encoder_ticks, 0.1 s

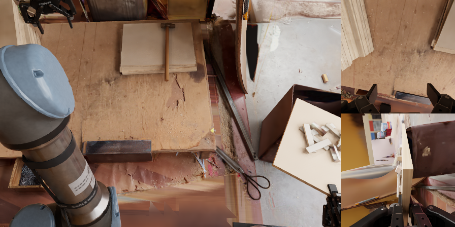R joints -168 -84 -146 -173 -167 233, 164 -456 186, 99 5 -16, -16 9 -98, 12. L joints -69 -108 -73 -101 90 0, 578 383 292, -19 -7 -98, 36 -93 0, 87. Camera -23 -24 909, 47 3 -88, 8 -100 1
140,1089,385,80,149,4693,12,1262,816,1217,904,3072,2045,87

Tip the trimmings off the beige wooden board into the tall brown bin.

174,1152,430,-96,206,4662,0,1262,816,1217,904,3072,2045,87
